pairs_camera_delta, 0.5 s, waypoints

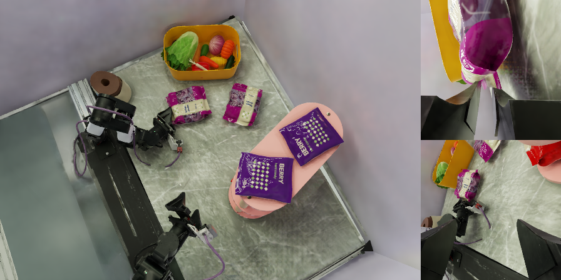R -64 209 1114, 52 -67 53, 49 74 46, 83. L -167 -117 1432, 67 -60 44, -19 43 88, 15. Camera 1372, 0 -29 -96

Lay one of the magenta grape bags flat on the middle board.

R: position x=+0 y=-1 z=-3 rotation rx=+0.2 ry=+0.4 rz=-0.4 grip=+2 | L: position x=+12 y=+2 z=+2 rotation rx=-0.2 ry=+0.3 rz=+2.1 grip=-15
